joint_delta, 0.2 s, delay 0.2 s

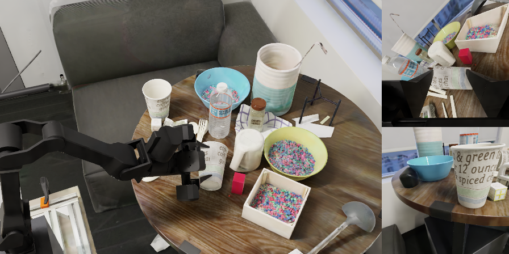R joints -5 104 55 19 -9 35, 497 -17 109, 87 8 -50, -25 -79 -56, 68. Camera 202 -591 989, 26 60 -76, 92 -40 0

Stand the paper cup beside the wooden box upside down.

R474576791044446932512
